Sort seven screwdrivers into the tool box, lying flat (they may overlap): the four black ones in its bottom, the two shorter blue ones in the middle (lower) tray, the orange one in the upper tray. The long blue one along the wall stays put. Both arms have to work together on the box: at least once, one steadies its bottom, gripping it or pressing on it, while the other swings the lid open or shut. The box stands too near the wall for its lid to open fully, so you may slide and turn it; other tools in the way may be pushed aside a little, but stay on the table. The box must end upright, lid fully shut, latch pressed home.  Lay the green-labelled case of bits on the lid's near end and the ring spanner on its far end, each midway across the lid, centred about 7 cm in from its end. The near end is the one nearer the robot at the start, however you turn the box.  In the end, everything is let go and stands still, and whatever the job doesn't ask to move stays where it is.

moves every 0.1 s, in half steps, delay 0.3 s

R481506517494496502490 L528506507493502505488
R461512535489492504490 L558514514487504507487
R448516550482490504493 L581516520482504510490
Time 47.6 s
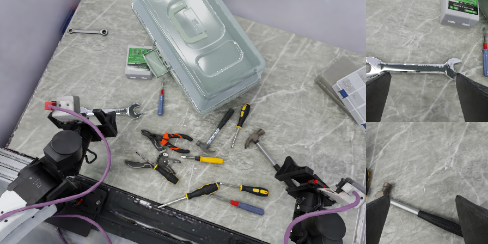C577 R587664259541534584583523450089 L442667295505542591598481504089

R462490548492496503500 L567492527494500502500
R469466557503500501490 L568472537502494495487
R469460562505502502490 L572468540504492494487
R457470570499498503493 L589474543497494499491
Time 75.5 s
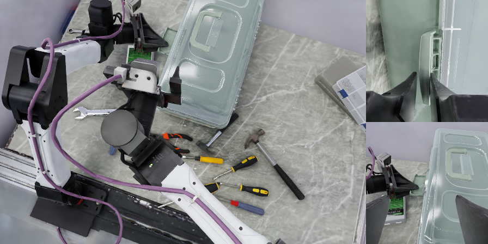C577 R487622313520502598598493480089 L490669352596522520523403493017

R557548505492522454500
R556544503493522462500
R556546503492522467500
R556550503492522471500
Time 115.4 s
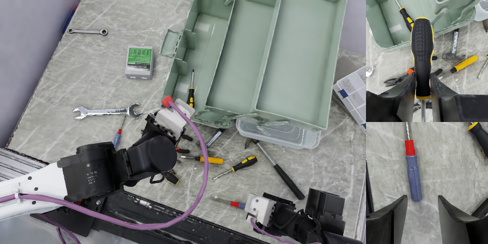C577 R558677228451584522531493595041 L499645280546563563582497444020

R481508481488496513500 L548466574501482472490
R486506486491498510500 L551472590501478472490
R493502492495500504500 L548470576503482471490
L553468579506482468490
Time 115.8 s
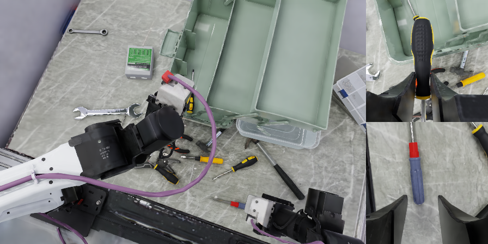C577 R557678227448583520529496596041 L498645290538565566589495454020

L559462583507480466490
L565464600509476465490
L560462587510480467490
L556468586510480469490
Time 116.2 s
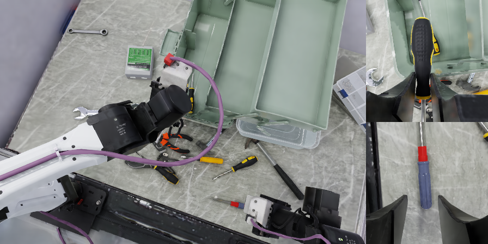C577 R555679225444582515528501596041 L498650300529569567593496464020

L555466591510480469490
L559468606512474468490
L552466592513478470490
L551482584512480473490
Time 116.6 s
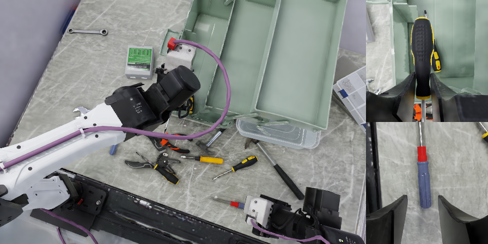C577 R555678226445582516528500596041 L501653310523570568596494473020

L551492579513480472490
L557496588513478472490
L555516576516482473490
L553528560517486475490
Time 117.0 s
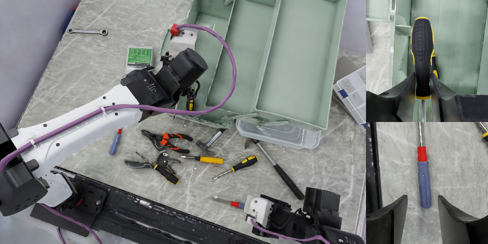C577 R555678225445582516529501596041 L504658320518571568598492483020

L553526543520490474490
L552534534520492474490
L553540530519494476490
L550540529518494479490
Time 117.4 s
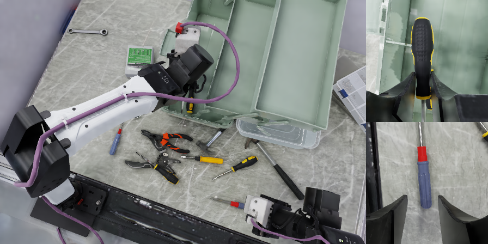C577 R555678225445582516529501596041 L507667326514572568599491489020

L550526527518494479490
L551510524517496477490
L550498522517496477490
L548494523517496477490
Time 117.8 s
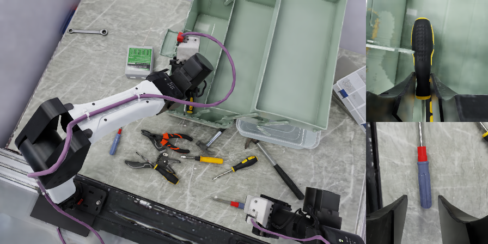C577 R555678225445582516529501596041 L508679327513572568599490491020

L544494523516496479490
L541494520516496479490
L539492520517496481490
L538496518515496482490
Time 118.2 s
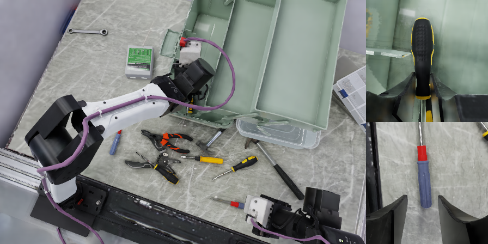C577 R556679225445582516529501596041 L510683328514571569599489491020

L538500516513496483490
L534498513511498483490
L533496510509498484490
L532496506507500485490
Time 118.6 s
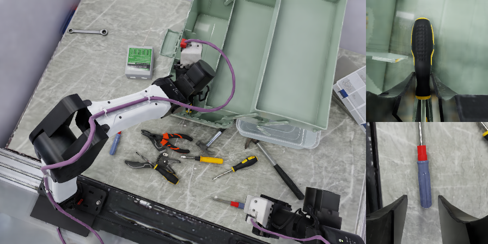C577 R556679225445582516529501596041 L511685329515569571599488491020

L532496506507500485490
L531496504507500485490
L531496504507500485490
L527494505506500487490
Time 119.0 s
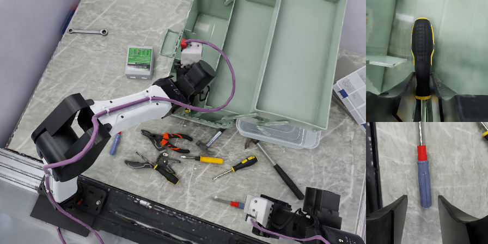C577 R556679225445582516529501596041 L511685330515568572599488492020

L523494505505500490490
L516494503504502492490
L510494503502502493490
L506494504
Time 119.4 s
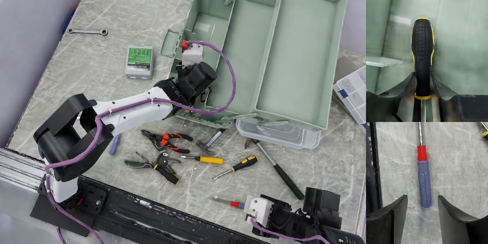C577 R556679225445582516529501596041 L513685330516566574598484492020

L503494503
L501494502
L499494503
L499494503
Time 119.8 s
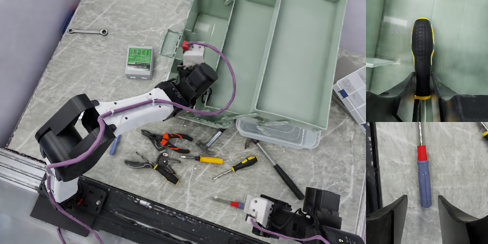C577 R556679225445582516529501596041 L515685330519565574598482491020

L499494503
L501494502
L500494500
L500494500
L500494500
L500494500
L500496500
L500496500
L500494500
L500496500
L500496500
R492518503500494500500 L500496500500500500514
R487534505500490500500 L500496500500500500513
R483546506500488500500 L500496500500500500512
R485542512503488501500 L500496500
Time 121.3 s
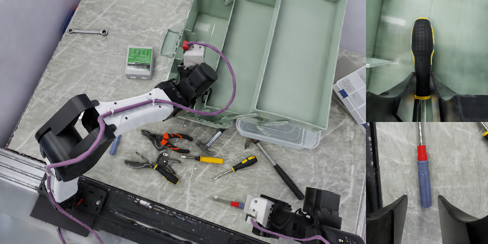C577 R556679225445582516529501596041 L515685330519565574598481491020

R489532517504492501500 L499496503
R491524518506496500500 L499496503
R490518519508496499500 L499496503
R490518514 L500496500
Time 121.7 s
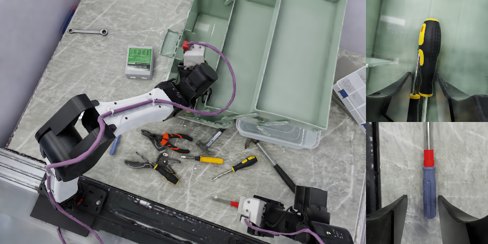C577 R553685224444582511524504597041 L516685330520565574598481490032

R489518512 L500496500
R491520510 L500496500
R491520510 L499496503
R493514509 L499496503
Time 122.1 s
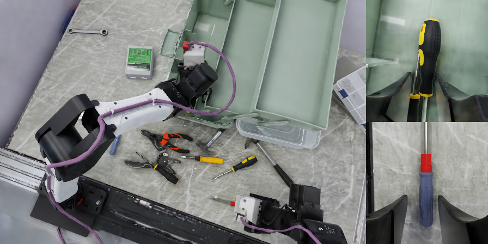C577 R552688225444582511522502598041 L516685330520565574598481490032

R497508510 L499496503
R497504510 L500496500
R497504510 L500496500
R497504510 L501496502
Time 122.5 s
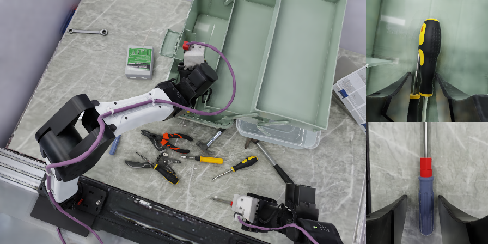C577 R551690225444582511522502597041 L516685330520565574598481490032

R497504510 L499496503
R497504510 L501496504
R497504510 L501496502
R497504510 L503496501
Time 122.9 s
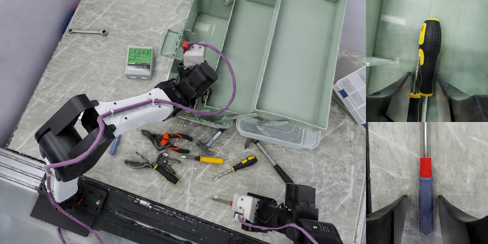C577 R551690225444582511523502597041 L515685329520565573598481491032

R497504510 L501496502
R497504510 L501496504
R497504510 L501496504
R497504510 L503496501
R497504510 L503498501
R497504510
R497504510
R497504510504498499460 L492470503
R497504510504498501460 L488442502
R498504505502500499473 L484414502
R499504503500500500481 L487422505
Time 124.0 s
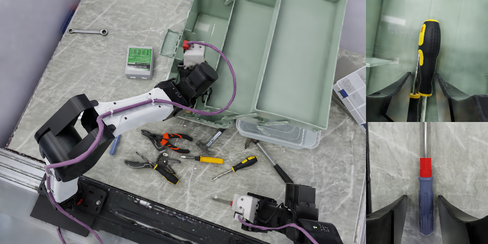C577 R551690226444582511523502597034 L515685330519565574598481491032

R498504501500500500481 L480426505
R500504500500500500481 L471440502496500506500
R500504500 L463444498493500511500
R500504500 L468456499493500509500
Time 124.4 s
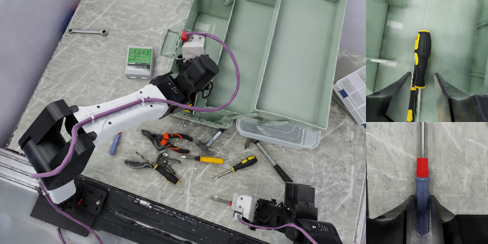C577 R551690226444582512523501597020 L516671330522562575597478490032

R516462497500506500490 L456442484494504508500
R532422495502514499490 L440434468495504510500
R525402510504524499490 L424458448492508513500
R509394531508526499490 L420484435492508513500
